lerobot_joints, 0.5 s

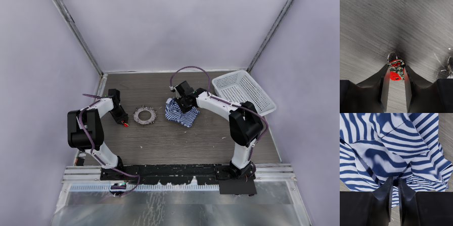R joints 37 110 82 -35 3 2, 350 -46 75, 39 25 -89, 56 -83 1, 9. L joints 4 100 59 -39 -6 -29, 304 327 20, 17 11 -98, 56 -83 1, 22. Camera -113 15 856, 49 2 -87, 0 -100 -3
{"right_j1.pos": 36.9, "right_j2.pos": 109.7, "right_j3.pos": 82.2, "right_j4.pos": -35.0, "right_j5.pos": 2.8, "right_j6.pos": 2.4, "right_grip.pos": 10, "left_j1.pos": 4.4, "left_j2.pos": 100.2, "left_j3.pos": 59.5, "left_j4.pos": -38.9, "left_j5.pos": -6.0, "left_j6.pos": -29.5, "left_grip.pos": 25}

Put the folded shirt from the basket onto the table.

{"right_j1.pos": 36.6, "right_j2.pos": 111.6, "right_j3.pos": 82.0, "right_j4.pos": -36.6, "right_j5.pos": 1.6, "right_j6.pos": 1.4, "right_grip.pos": 0, "left_j1.pos": 4.4, "left_j2.pos": 100.2, "left_j3.pos": 59.4, "left_j4.pos": -38.9, "left_j5.pos": -6.0, "left_j6.pos": -29.5, "left_grip.pos": 0}
